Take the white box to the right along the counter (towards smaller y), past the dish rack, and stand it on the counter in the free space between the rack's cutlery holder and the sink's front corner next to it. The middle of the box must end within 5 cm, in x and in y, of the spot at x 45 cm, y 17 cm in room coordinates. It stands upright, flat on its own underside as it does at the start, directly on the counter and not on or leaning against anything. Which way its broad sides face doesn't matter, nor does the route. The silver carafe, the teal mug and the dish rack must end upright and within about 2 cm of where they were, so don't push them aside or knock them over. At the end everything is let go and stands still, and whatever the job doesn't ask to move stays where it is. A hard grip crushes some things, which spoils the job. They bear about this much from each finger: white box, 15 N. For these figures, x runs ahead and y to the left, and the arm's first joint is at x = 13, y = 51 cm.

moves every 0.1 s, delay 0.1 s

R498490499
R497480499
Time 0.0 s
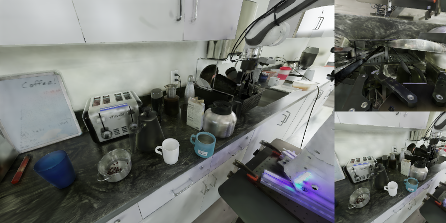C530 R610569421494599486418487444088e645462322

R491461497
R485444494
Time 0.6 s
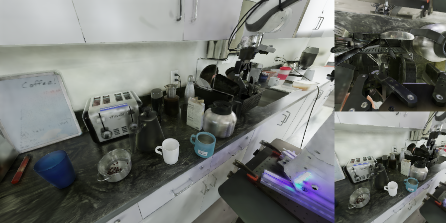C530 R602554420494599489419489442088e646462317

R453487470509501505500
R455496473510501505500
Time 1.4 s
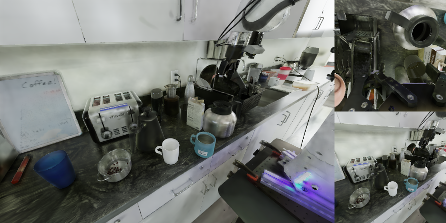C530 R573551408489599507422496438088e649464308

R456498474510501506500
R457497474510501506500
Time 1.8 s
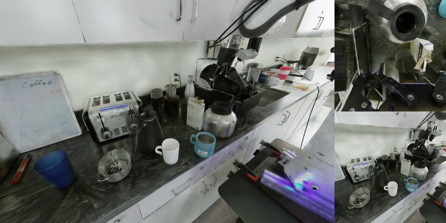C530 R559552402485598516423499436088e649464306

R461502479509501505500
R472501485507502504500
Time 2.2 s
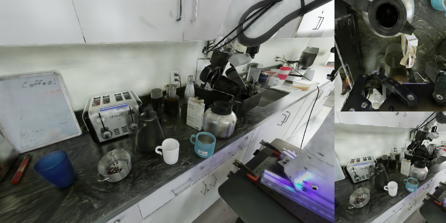C530 R548554396481595523423501436088e647464304

R482512498505501502500
R483513499505502501500
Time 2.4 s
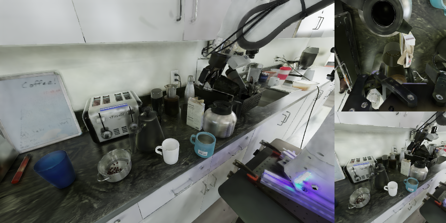C530 R545555395480595525424501436088e647464304

R484512500504502501500
R487509501503501501500
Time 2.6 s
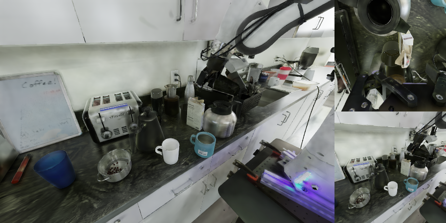C530 R543557394480594527424502436088e645464305

R491507503503501501500
R494507504
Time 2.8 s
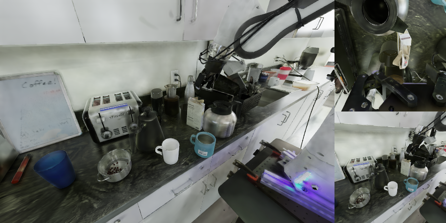C530 R541558394479594527424502435088e644464306

R496508504
R496509504
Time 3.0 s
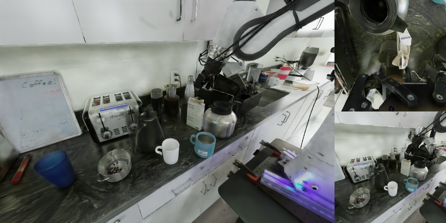C530 R541559394479594527424502435088e644463307

R496508504
R496505504
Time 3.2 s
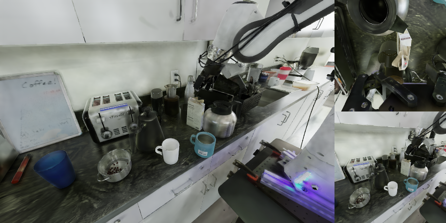C530 R540561394479594527424502435088e643463307

R497503504
R498501505
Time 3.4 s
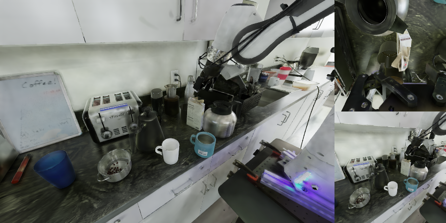C530 R540562394479594527424502435088e643463308

R498500505
R499499504
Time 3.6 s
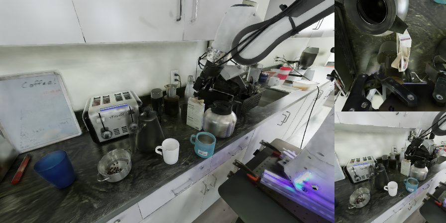C530 R540562394479594527424502435088e642463308

R499499504
R499500503
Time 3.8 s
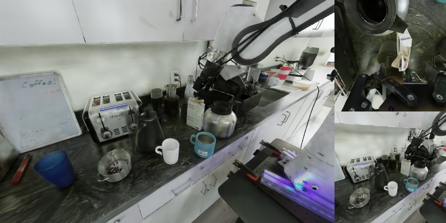C530 R540562395479594528424502436088e642463308

R499500502
hold
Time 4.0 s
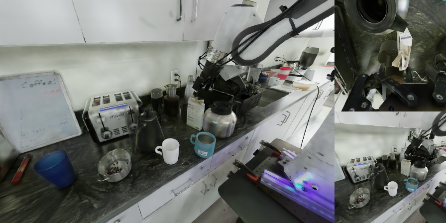C530 R540562395479593529423503436088e642463308

hold
hold
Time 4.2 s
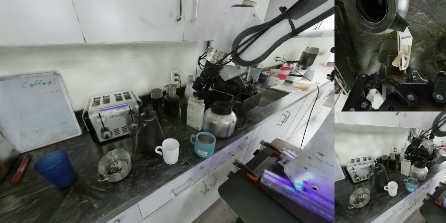C530 R540562395479593530423503436088e642463308

hold
R497508500497499498500
R494517500495498496500
R490529501493497494500
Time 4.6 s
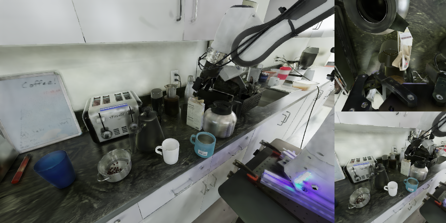C530 R540563395479593529423503436088e641463309

R487534503492496493500
R487528504493497494500
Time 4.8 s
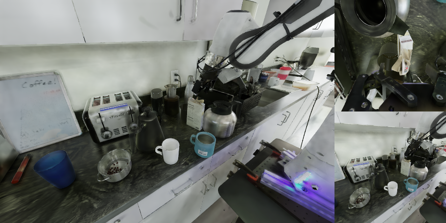C530 R539567395482595526423503436088e639463312

R488524506495498496500
R490520507497498498500
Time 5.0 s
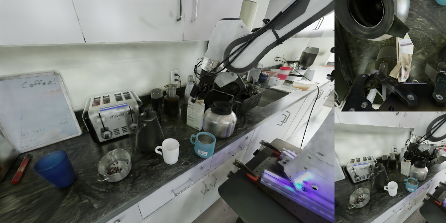C530 R538572395484596523424503435088e635462316

R492516506
R493513505
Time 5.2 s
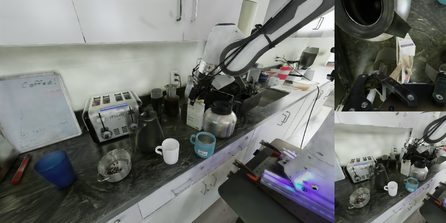C530 R537576396485596522425503434088e633462319

R494509504
R495507503
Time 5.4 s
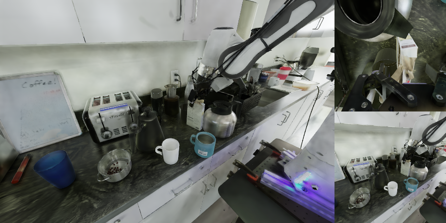C530 R536578396485597521425503434088e631462321

R495506503
R496506503
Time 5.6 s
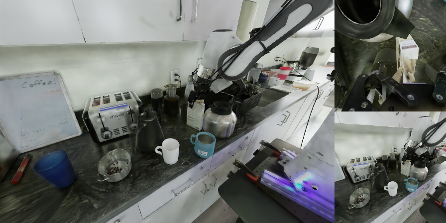C530 R536580397485597521425503434088e630462322

R496507504
R496508504
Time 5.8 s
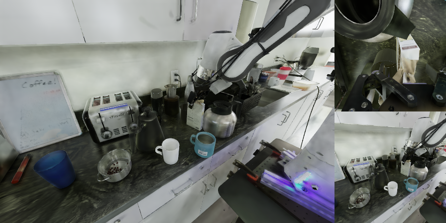C530 R536581397485597521425503434088e630463323

R496505503
R497503502
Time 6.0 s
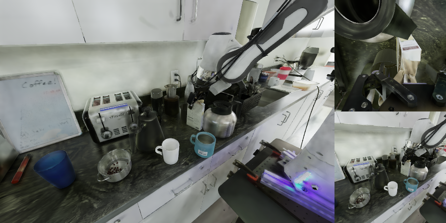C530 R536582397485597521425503434088e629463324

R497500502
R497498502
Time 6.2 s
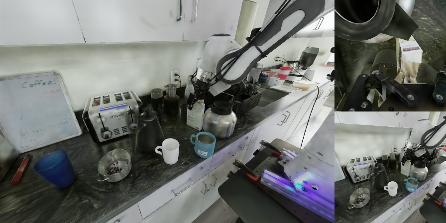C530 R535583397485597521425503434088e629463325

R497498502
R497498502
R498498501
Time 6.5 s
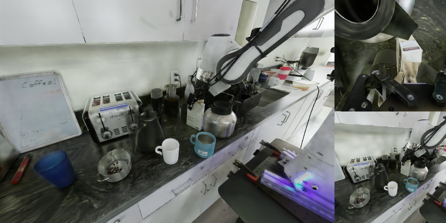C530 R535583397484597521425503434088e629463325

hold
hold
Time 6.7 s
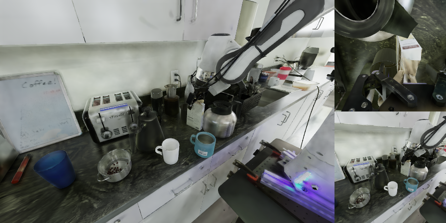C530 R535582398484596521425502434088e629463325

hold
hold
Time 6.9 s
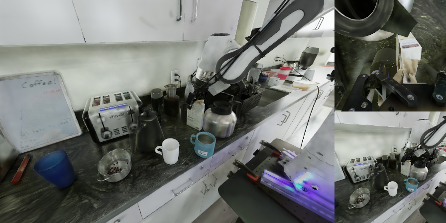C530 R535582398484596521425502434088e628463325

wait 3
R501500500500500499460
R501500500500500500460
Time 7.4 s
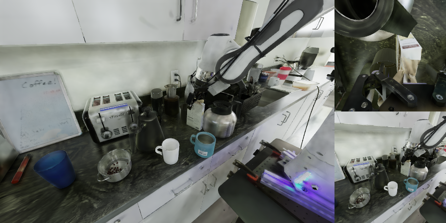C530 R535582398484597521425502434088e628463325

R500500500500500500460
R500500500500500500460
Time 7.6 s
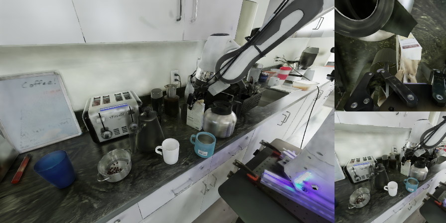C530 R535582398485597521425503434065e628463325

R500500500500500500467
R500500500500500500478
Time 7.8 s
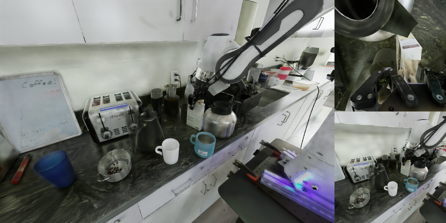C530 R535582398485597521425503434043e628463325

R500500500500500500487
hold
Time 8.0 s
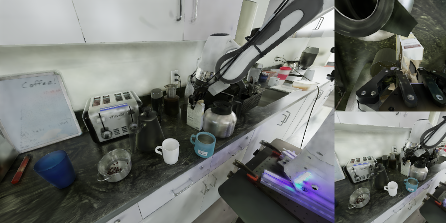C530 R535582398485597521425503434026e628463325

hold
hold
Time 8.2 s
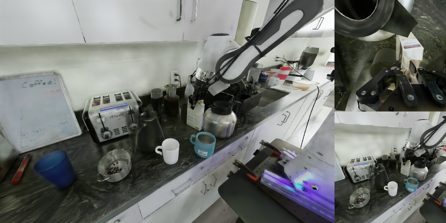C530 R535582398485597521425503434025e628463325

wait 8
R500490500
R500481500
R500463500
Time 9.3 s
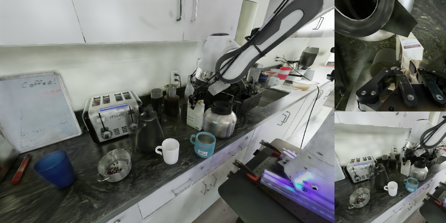C530 R535582398485597521425503434025e628463325

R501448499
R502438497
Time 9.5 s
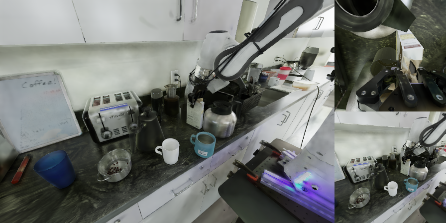C530 R534579399486597521425504434026e629463324

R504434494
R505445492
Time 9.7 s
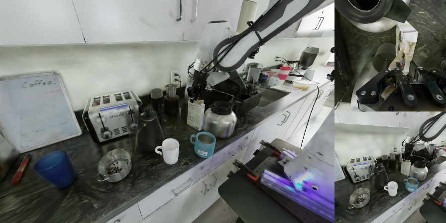C530 R533570400487597522424504435026e631462322

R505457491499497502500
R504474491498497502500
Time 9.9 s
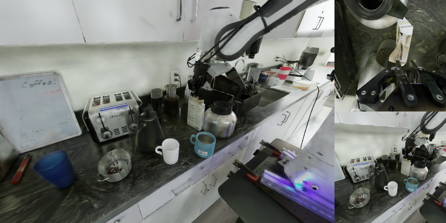C530 R534562400487596523424505436025e633462318

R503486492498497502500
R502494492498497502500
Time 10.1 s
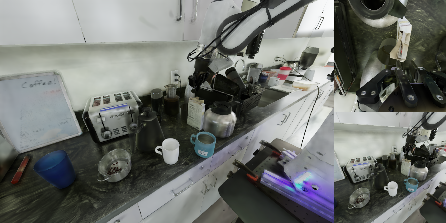C530 R534559400488596523423506436025e635462317

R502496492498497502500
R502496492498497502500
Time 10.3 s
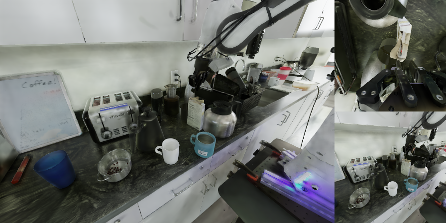C530 R534558400488596523423506436025e635462317

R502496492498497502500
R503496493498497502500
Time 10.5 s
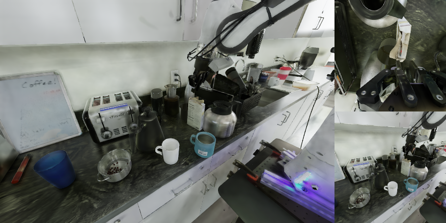C530 R534558399487597523424505436025e635462317

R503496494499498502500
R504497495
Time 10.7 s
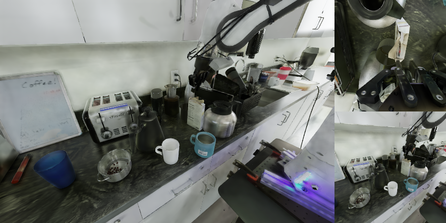C530 R534558399486597521425503434025e635462316

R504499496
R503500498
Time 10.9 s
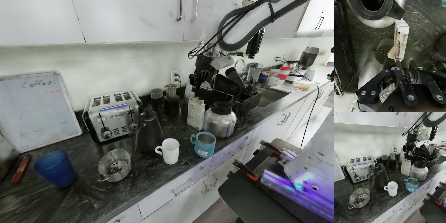C530 R534557398485597521425503434025e636462316

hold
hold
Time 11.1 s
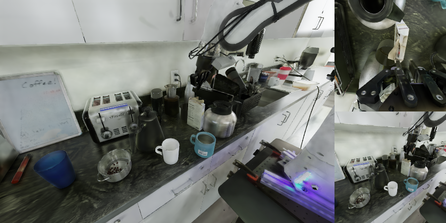C530 R535557397485597521425503434025e637462315

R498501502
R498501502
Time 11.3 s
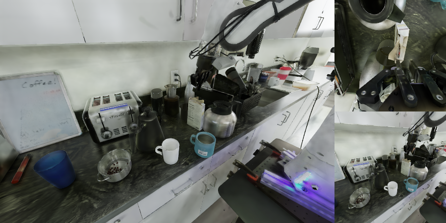C530 R535557397485597521425503434025e637462314

R497501502
R497501502
R497501502
R497501502
R497501502
R497501502500500500540
R498501502500500500540
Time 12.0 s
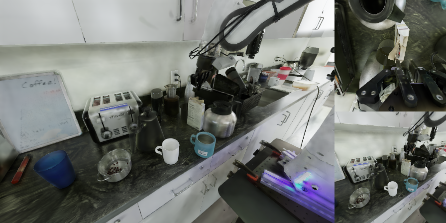C530 R535557397485597521425503434025e637462314

R498501502500500500540
R498501502500500500540
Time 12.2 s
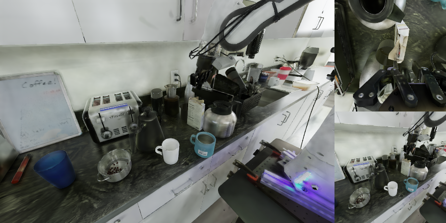C530 R535557397485597521425503434043e637462314

R498501501500500500538
R498502501500500500526
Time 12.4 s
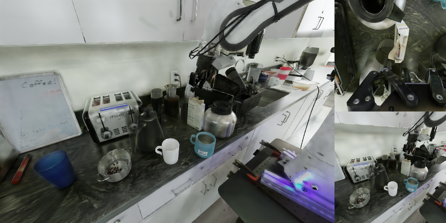C530 R535557397485596521425503434067e637462315

R499502501500500500514
R499501501
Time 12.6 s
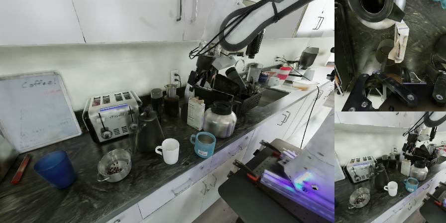C530 R535557398485596521425503434086e637462315

hold
hold
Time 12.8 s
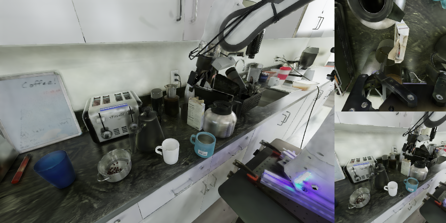C530 R535557398485596521425503434087e637462315

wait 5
R503507497500501499500
R506515493500502499500
R508527491500503499500
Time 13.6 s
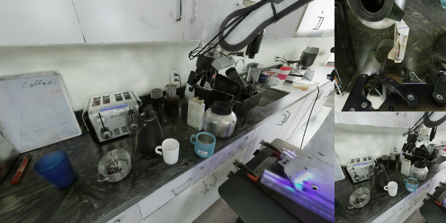C530 R535558398485597521425502434087e637462315

R509537489500504500500
R507542493500505500500
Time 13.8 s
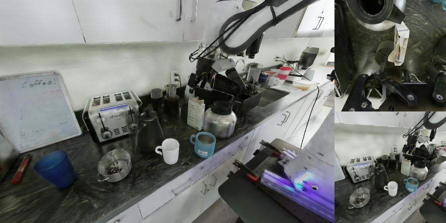C530 R535561397485597521425502434087e636462315

R504541497501504500500
R503531500501503500500
